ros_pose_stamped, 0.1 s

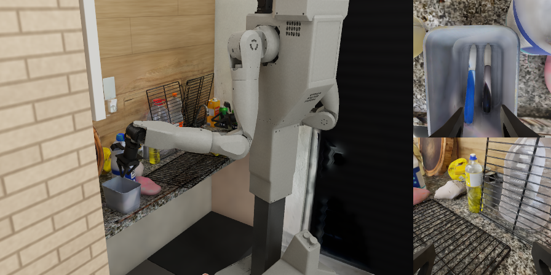R 432 36 211, 43 88 -18, 90 -44 -1, 89. L 213 697 156, 24 19 -95, 30 -95 -12, 33. Base. Camera -1156 1264 850, 76 -56 -34, -59 -81 0
right_pose: {position: {x: 0.4316, y: 0.0364, z: 0.2109}, orientation: {x: -0.653, y: -0.402, z: -0.543, w: 0.343}}
right_gripper: {position: 0.0889}
left_pose: {position: {x: 0.2133, y: 0.6974, z: 0.1557}, orientation: {x: -0.977, y: -0.143, z: -0.133, w: 0.080}}
left_gripper: {position: 0.0333}
base: {forward: 0.0000, left: 0.0000, turn_left: 0.000}

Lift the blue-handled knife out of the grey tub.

right_pose: {position: {x: 0.4316, y: 0.0364, z: 0.2107}, orientation: {x: -0.653, y: -0.401, z: -0.542, w: 0.344}}
left_pose: {position: {x: 0.1919, y: 0.7173, z: 0.1565}, orientation: {x: -0.974, y: -0.162, z: -0.131, w: 0.090}}
left_gripper: {position: 0.0341}
base: {forward: -0.0001, left: 0.0000, turn_left: 0.000}
